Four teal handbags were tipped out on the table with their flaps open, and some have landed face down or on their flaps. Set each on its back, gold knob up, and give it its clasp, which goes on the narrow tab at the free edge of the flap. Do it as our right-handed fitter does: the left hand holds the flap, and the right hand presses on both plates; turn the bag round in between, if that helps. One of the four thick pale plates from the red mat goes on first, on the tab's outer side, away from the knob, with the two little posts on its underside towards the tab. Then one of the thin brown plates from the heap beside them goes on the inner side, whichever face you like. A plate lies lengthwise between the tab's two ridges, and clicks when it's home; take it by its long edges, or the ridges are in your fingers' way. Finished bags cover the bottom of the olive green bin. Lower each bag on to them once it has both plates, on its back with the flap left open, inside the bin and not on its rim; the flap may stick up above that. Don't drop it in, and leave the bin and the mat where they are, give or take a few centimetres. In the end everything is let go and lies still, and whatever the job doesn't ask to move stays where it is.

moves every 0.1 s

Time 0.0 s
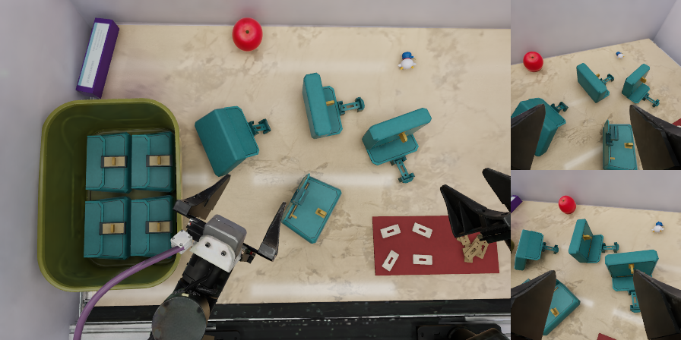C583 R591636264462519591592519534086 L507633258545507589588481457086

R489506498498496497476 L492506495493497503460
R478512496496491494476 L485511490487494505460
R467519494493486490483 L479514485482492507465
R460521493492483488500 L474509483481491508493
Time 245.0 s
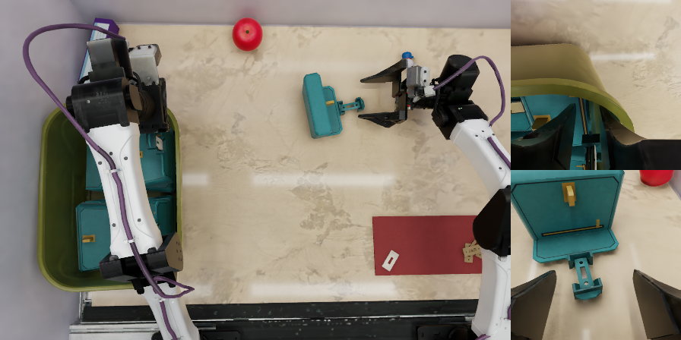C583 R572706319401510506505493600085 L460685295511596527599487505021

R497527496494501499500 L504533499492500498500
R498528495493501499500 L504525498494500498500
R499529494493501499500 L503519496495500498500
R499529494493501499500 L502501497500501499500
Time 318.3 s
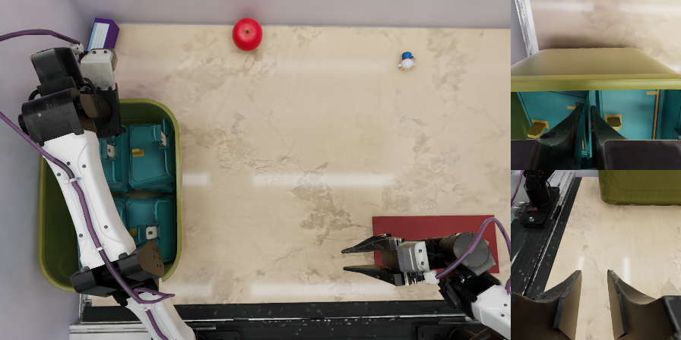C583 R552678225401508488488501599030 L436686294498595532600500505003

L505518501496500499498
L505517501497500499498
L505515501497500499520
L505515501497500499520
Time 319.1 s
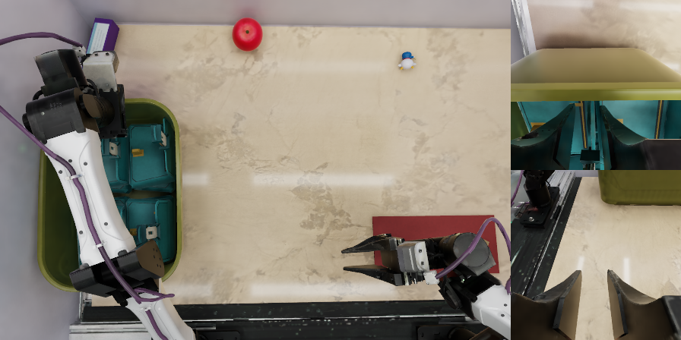C583 R552678225401508488488501599030 L436689294498595530600500506022

L504510501
L503510501
L502509500
L500501498500500500500
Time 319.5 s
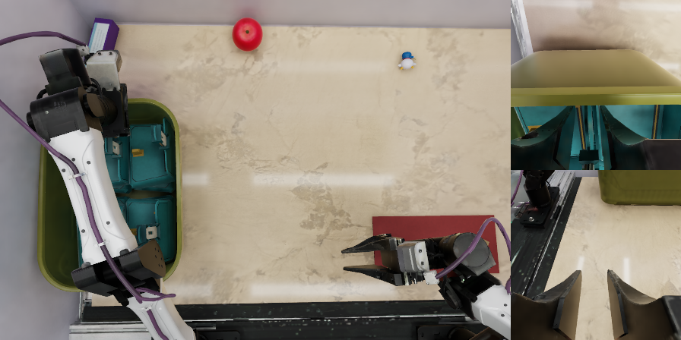C583 R552678225401508488488501599030 L437690294498595530600500506022

L500493497501500500500
L500479494504500501500
L499458494509500503500
L499437491514500504500
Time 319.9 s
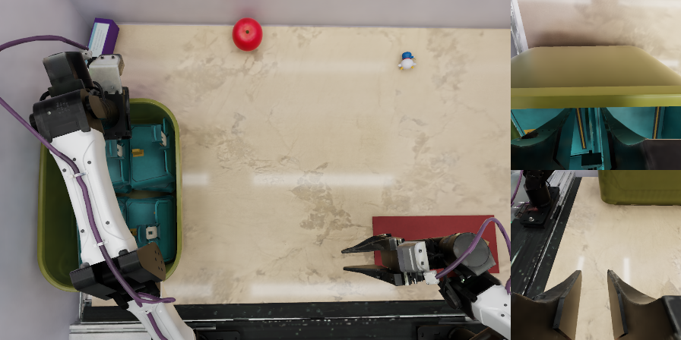C583 R552678225401508488488501599030 L438690292499596529600499506022

L498417491519500506500
L497430495517500505500
L496441494513500504500
L497457491508500503500
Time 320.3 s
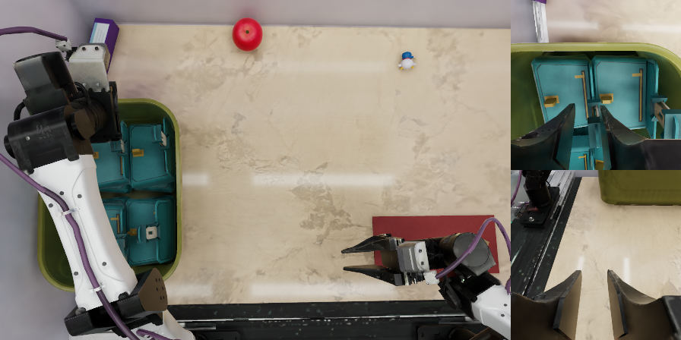C583 R552678225401508488488501599030 L438671291494590543600504506022

L506467482503501501518
L517467472501501500518
L521465468500501500514
L528469463500501499500
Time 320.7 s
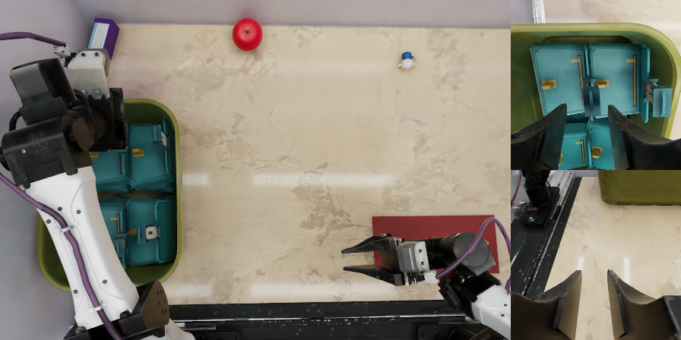C583 R552678225401508488488501599030 L440666287494590543600503506040

L533476465500502499500
L535487463
L534487468500502499500
L532487471502502500500
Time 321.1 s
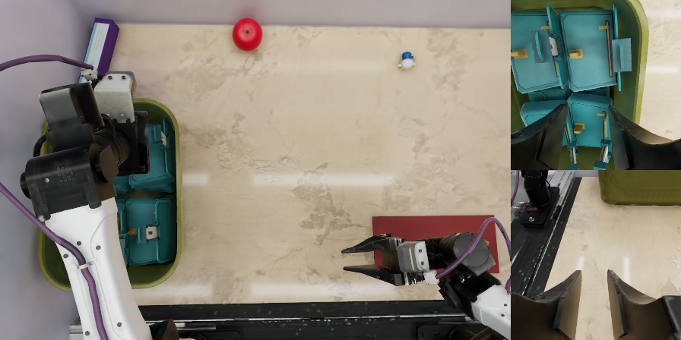C583 R552678225401508488488501599030 L453663274498592538600501502040

L531486473503502500500
L531487472503503500500
L532487471503503500500
L531488472503504500500
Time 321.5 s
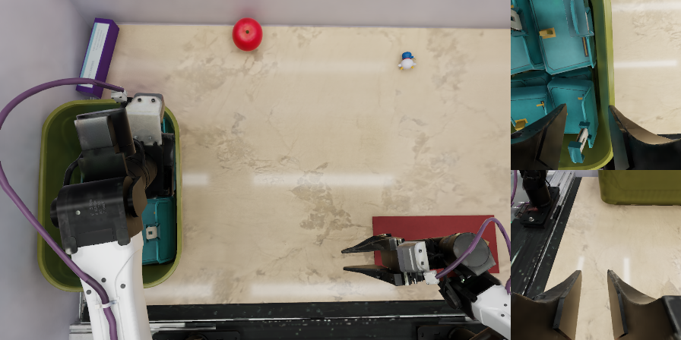C583 R552678225401508488488501599030 L464661265500593538600500498040

L532490471502504500500
L532491471502505500500
L531492471501505500500
L531492470501506500500
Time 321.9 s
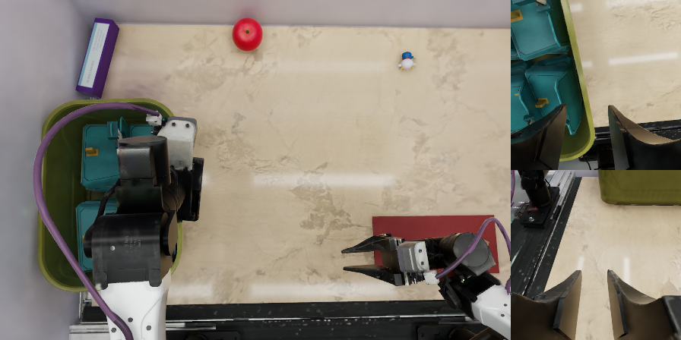C583 R552678225401508488488501599030 L475660256503593538600500491040

L532492469501507500500
L531494467500507500500
L531495465499508500500
L530496465498508500500
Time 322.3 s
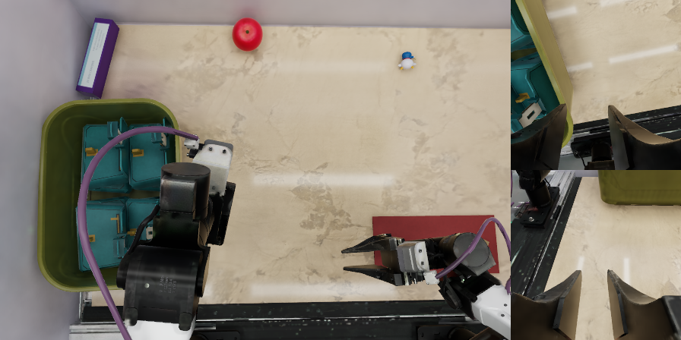C583 R552678225401508488488501599030 L487658248508592538598500481040

L528497466497508500500
L519498473497505501500
L514498477498505501500
L510499479498504501500
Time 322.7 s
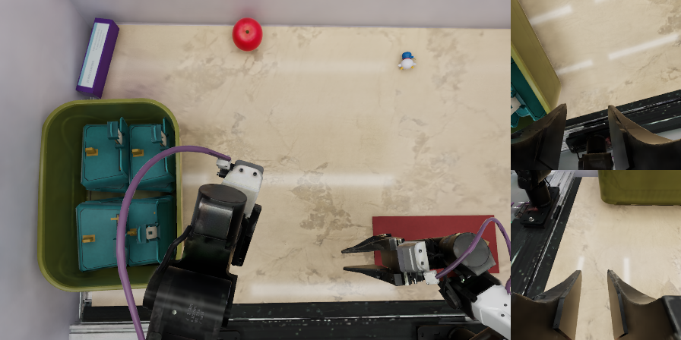C583 R552678225401508488488501599030 L495657241511593536596499472040

L510499479498505501500
L510498481498504501500
L507498484498503501500
L505499486498502501500
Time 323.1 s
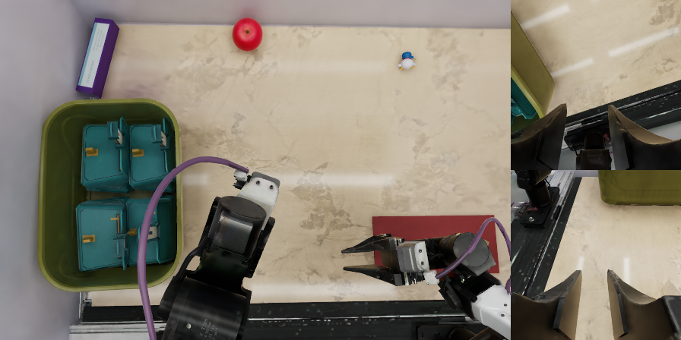C583 R552678225401508488488501599030 L499657237513593535594499467040

L503499487499502501500
L503499487499502501500
L503498486499503501500
L503498488
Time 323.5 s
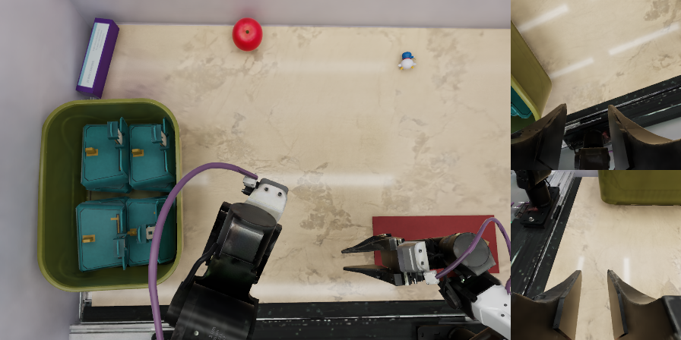C583 R552678225401508488488501599030 L501657235514593534593499464040

L500499490
L498499492
L496500493
L496499493
L496499493
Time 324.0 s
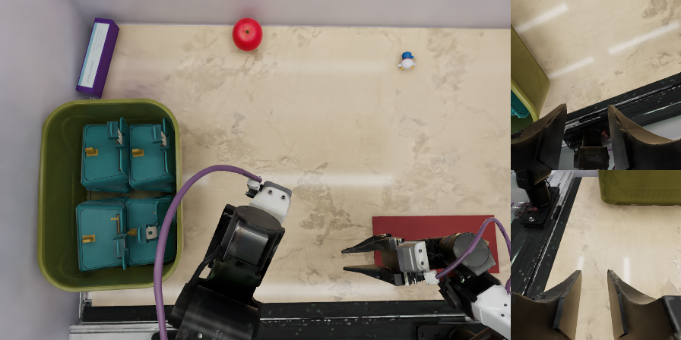C583 R552678225401508488488501599030 L502657235514593534593499464040

L496499494
L497499495
L498500496
L499501498
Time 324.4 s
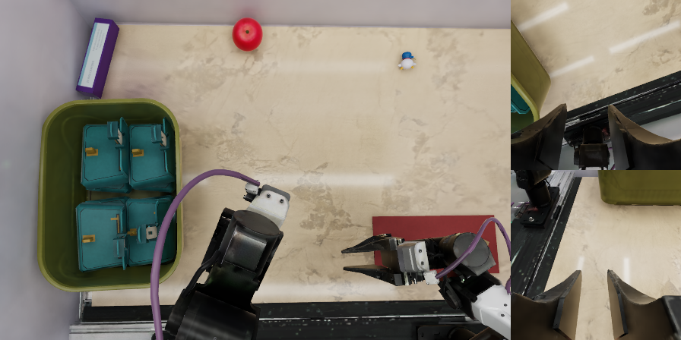C583 R552678225401508488488501599030 L501657233514593533593499464040

hold
hold
hold
hold
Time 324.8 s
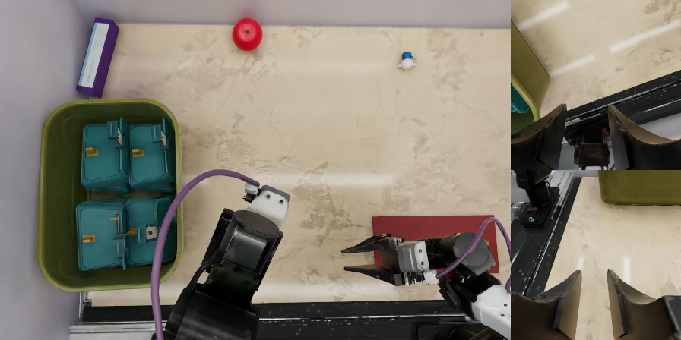C583 R552678225401508488488501599030 L501657233513593533593499464040

hold
hold
hold
hold
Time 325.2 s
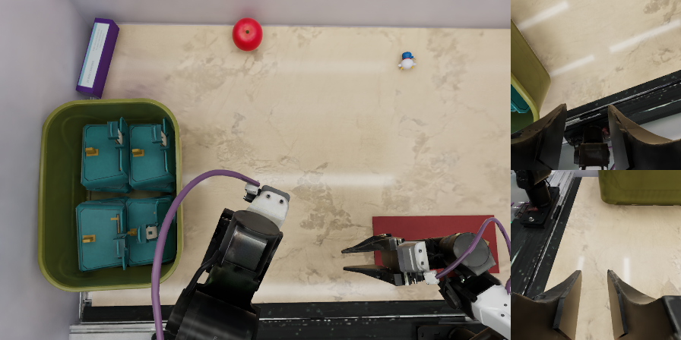C583 R552678225401508488488501599030 L501657233513593533593499464040

hold
hold
hold
hold
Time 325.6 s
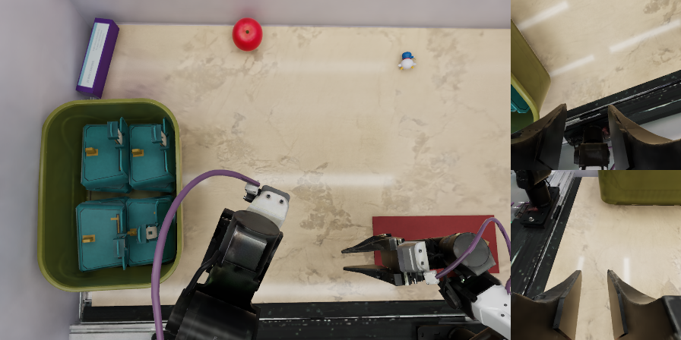C583 R552678225401508488488501599030 L501657233513593533593499464040

done
